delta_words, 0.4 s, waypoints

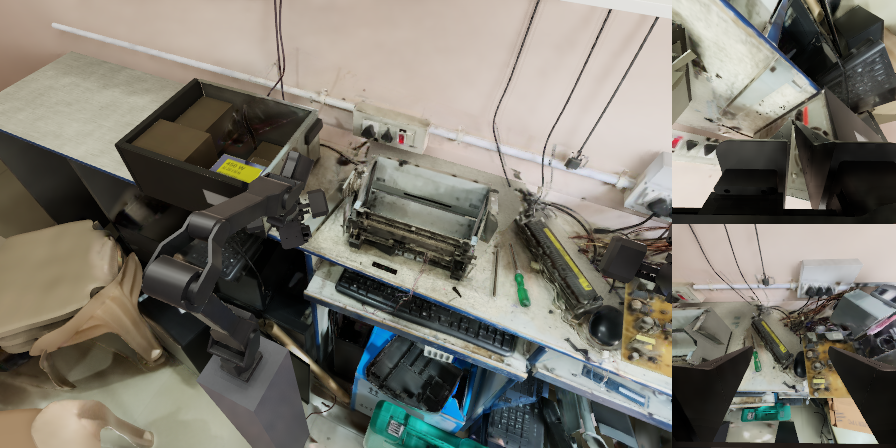R 511 548 356, 33 63 70, 90 2 -44, 86. L -123 733 628, -9 83 55, -97 5 -24, 2. Camera 844, 0 78 63, 100 1 0

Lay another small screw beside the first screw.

R right 0 L right 118 down 55 near 37 tipaway 1 cw 28 tipleft 2 close 2
